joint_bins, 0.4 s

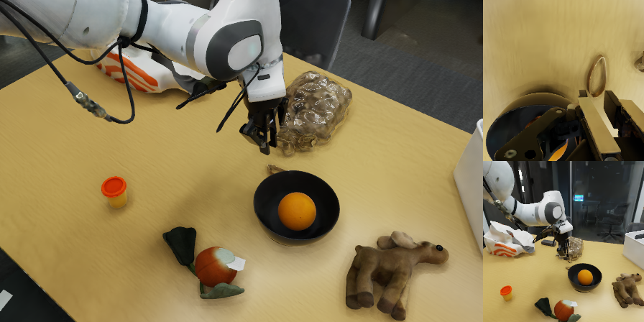R joints 2 19 -11 -106 -9 127 84, 632 -129 107, 2 -18 -98, 100 5 1, 23. Camera 138 -466 735, 51 42 -75, 65 -76 1

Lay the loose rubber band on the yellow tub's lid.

124 138 128 144 135 120 124 66
